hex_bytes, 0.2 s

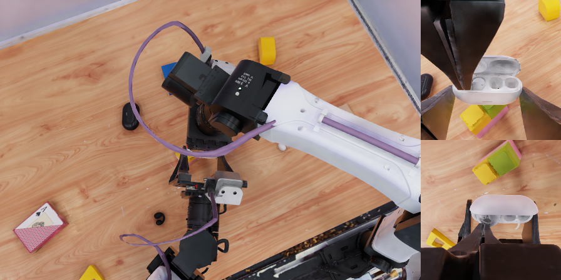R -24 614 155, -27 95 13, 96 27 -3, 1. L -13 647 148, 7 -1 100, 96 27 -6, 68. Camera 755, 0 96 26, 100 0 0

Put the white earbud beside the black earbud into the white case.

7FE7F980080C803803FD47F78007FE8007FA7FF659
